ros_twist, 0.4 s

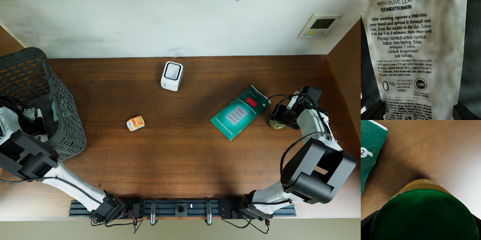R 364 -442 75, 31 -16 -94, -46 -89 0, 66. L 302 632 56, -5 18 -98, 42 -89 -18, 50. Camera 49 -7 860, 37 1 -93, 0 -100 -2

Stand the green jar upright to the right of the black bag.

right_twist: {linear: {x: 0.000, y: 0.000, z: 0.001}, angular: {x: 0.00, y: 0.00, z: 0.00}}
right_gripper: {position: 0.032}
left_twist: {linear: {x: 0.000, y: 0.000, z: 0.000}, angular: {x: 0.00, y: 0.00, z: 0.00}}
left_gripper: {position: 0.015}
